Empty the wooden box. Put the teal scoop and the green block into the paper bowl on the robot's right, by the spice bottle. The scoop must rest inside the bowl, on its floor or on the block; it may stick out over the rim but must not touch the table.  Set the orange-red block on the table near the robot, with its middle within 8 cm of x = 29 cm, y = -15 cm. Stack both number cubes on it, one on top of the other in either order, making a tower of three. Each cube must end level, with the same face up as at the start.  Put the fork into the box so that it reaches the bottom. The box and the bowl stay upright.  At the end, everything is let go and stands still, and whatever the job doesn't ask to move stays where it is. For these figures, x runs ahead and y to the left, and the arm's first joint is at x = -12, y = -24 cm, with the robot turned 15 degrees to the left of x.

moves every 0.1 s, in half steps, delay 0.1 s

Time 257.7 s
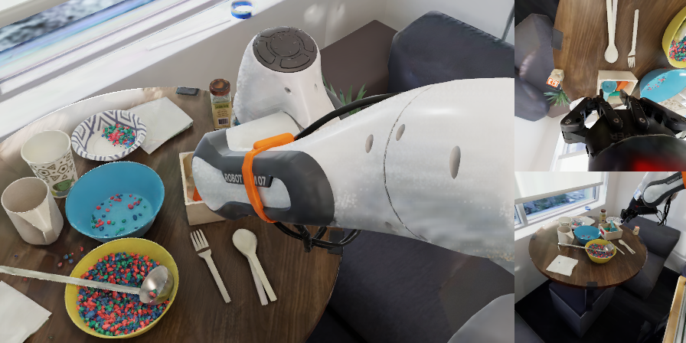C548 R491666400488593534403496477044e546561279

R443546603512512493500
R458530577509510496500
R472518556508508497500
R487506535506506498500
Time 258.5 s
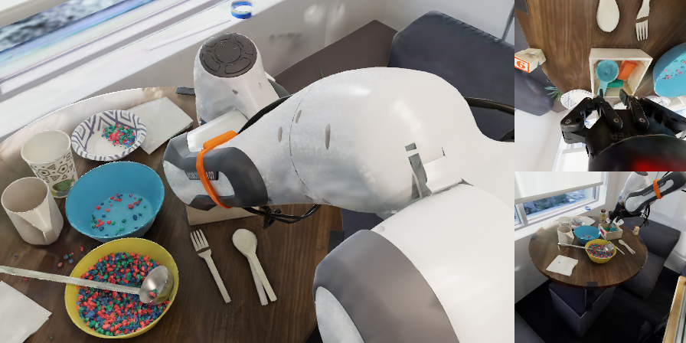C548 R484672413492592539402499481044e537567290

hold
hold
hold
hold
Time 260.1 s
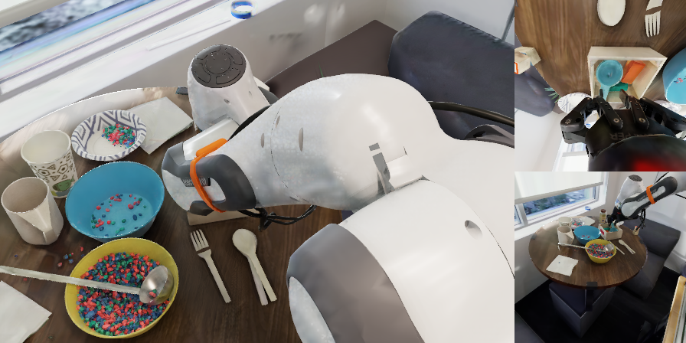C548 R484680416495592538402503482044e533572295

R509506508504500505500
R512502506502502506500
R515500504502500506500
R511500502502500506500
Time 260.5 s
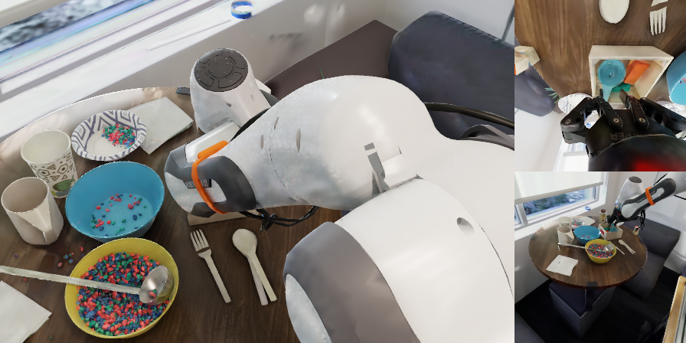C548 R485681417496592538402503483044e533572295

R507500500502500506500
R503508500502498506500
R498516504502498506500
R496522505502498506500
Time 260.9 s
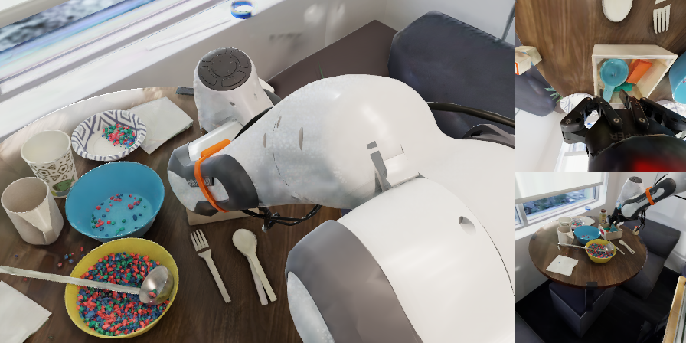C548 R486681417496592539401503483044e533573296

R496526508502498506500
R496518508502498506500
R498512507502498506500
R496504505502500506500
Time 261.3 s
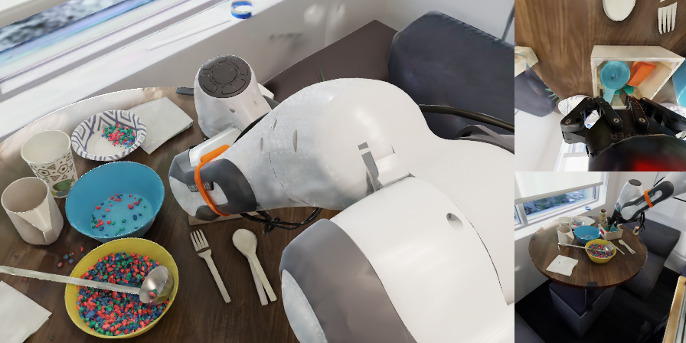C548 R486684418496592539402503483044e532573297

R496500505502500506500
R496498505502500506500
R496498505502500506500
R498500504500500507500
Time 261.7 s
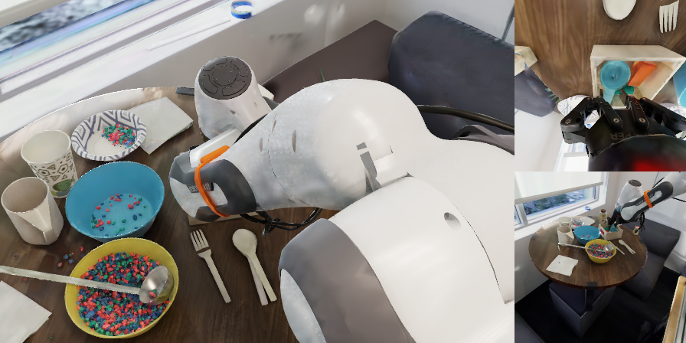C548 R486684418495592539401502483044e532574297

hold
hold
R499502496
R499502496
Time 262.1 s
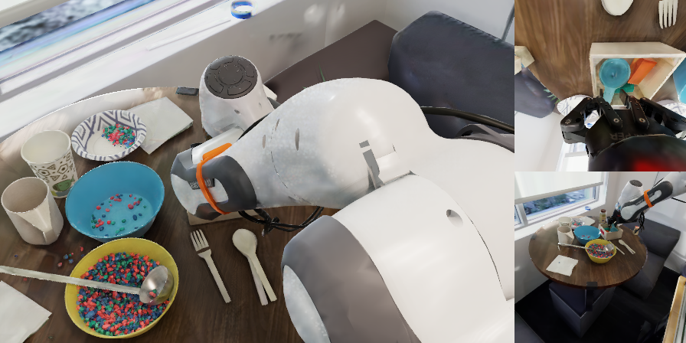C548 R486684419493592540401500484044e532574298

R499500496
R499500496
R502500496
hold
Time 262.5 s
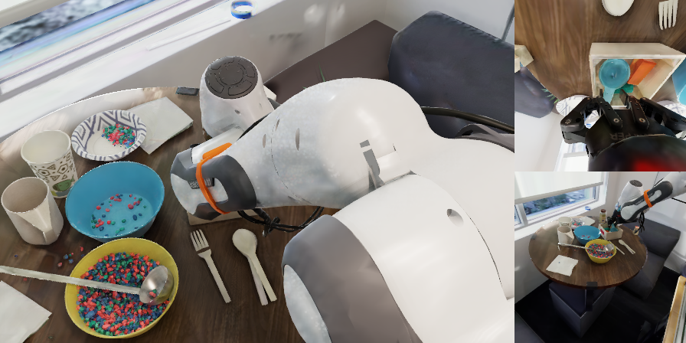C548 R486684418493592539401500483044e533574297

hold
hold
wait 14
R500500500499500498460
R500500500499500498460
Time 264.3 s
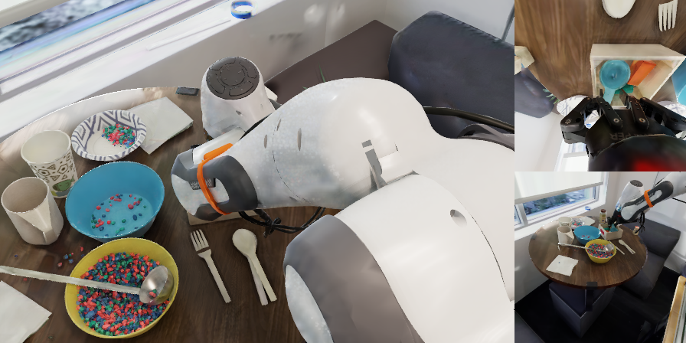C548 R486684418493592539401500483040e533573297

R500500500499500498460
R500500500499500498470
R500500500499500498478
R500500500499500498478
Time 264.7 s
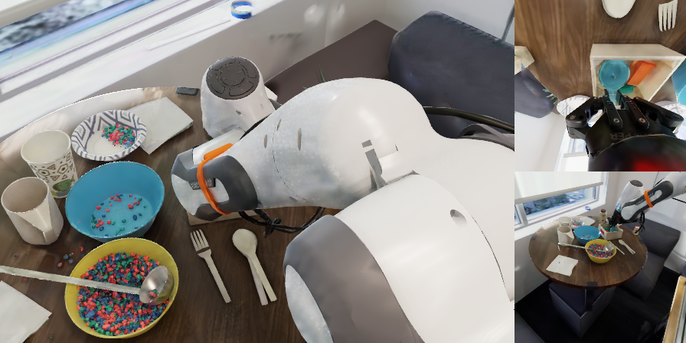C548 R486684418493592539401500483022e533573297

R500500500499500498478
hold
hold
hold
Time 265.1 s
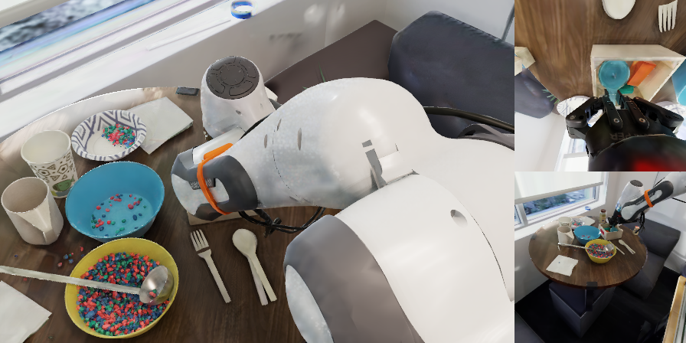C548 R486684418493592539401500483022e533573297

hold
R498482504
R500466503
R499434506
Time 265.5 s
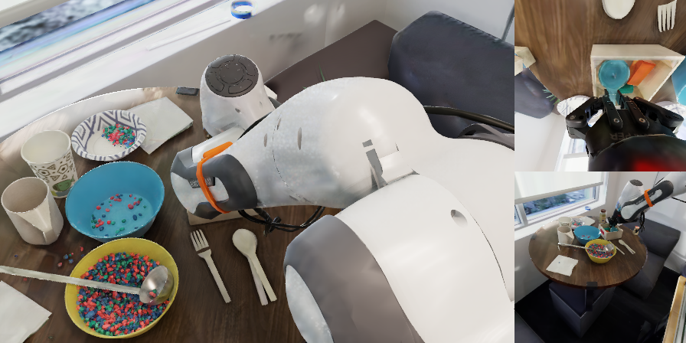C548 R486682418493592539401500483022e533572296

R500408507
R506386515502498499490
R515374524
R539410555502474499490
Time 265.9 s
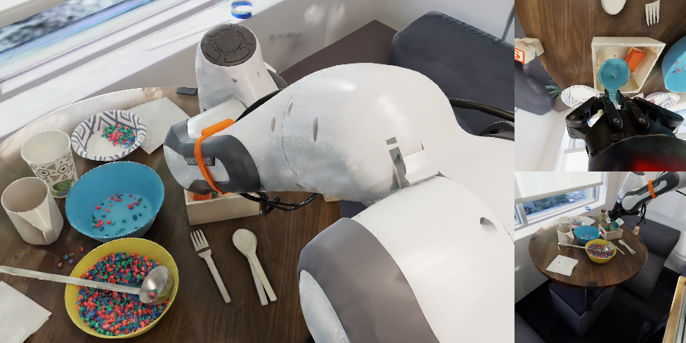C548 R486668420493592539402500482022e536570294

R543452557500472500490
R561490584501454502490
R547512572501462502490
R554522597501448502490
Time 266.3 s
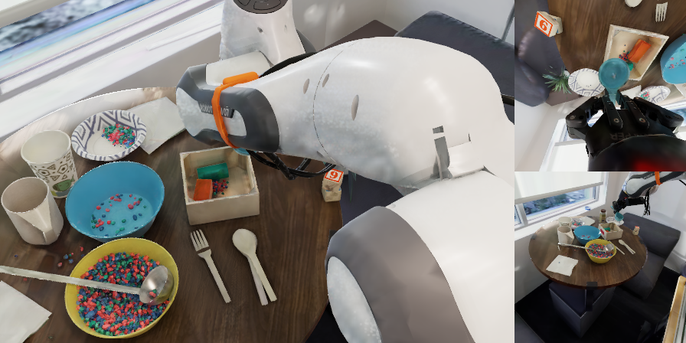C548 R494660428487592537406501465022e540570296

R533522580501460502490
R547520605500446503490
R552528621500444503490
R555536639501442504490
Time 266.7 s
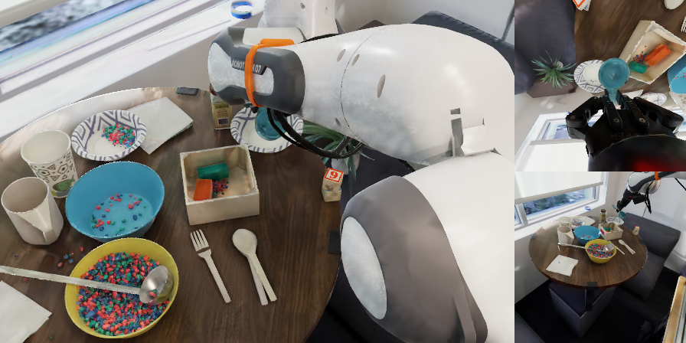C548 R502661437478593531419501441022e544576305

R535560629502460503490
R507580612504478505490
R484578578504490505490
R473566551502496506490
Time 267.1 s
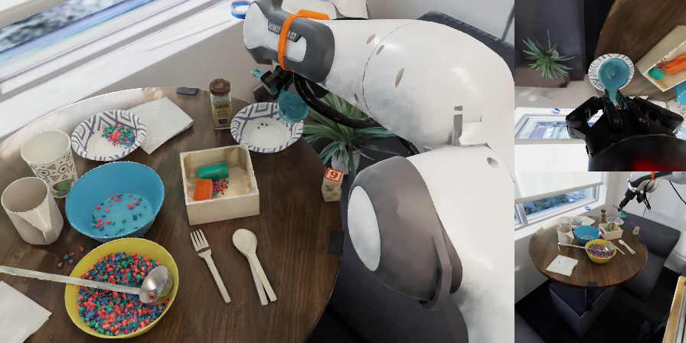C548 R507670451473593527430501428022e547588317

R480540533
R492520526
R500510520
R502508516
